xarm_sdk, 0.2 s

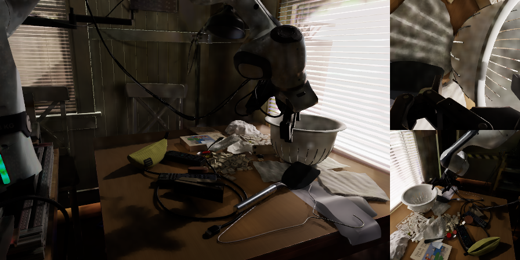R 771 -65 151, 50 31 -81, 69 42 59, 88. Camera 139 -663 383, 42 87 -28, 90 -43 2
arm.set_servo_cartesian([770.6, -65.3, 151.4, 143.7, -0.4, 121.5])
arm.set_gripper_position(850)

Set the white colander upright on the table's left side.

arm.set_servo_cartesian([787.3, -59.8, 137.6, 143.6, 0.1, 121.0])
arm.set_gripper_position(812)
